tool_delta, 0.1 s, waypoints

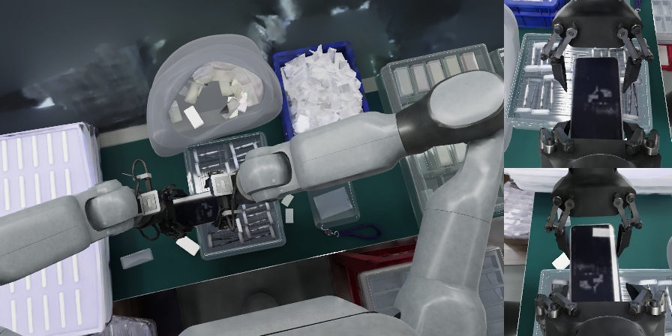R -100 1090 129, -41 91 -9, -22 0 98, 89. L -150 1096 114, 41 91 9, 23 0 -97, 78. Camera 1231, 0 98 20, 100 0 0

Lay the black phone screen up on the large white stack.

R491496474501500500501 L499500500500500500485
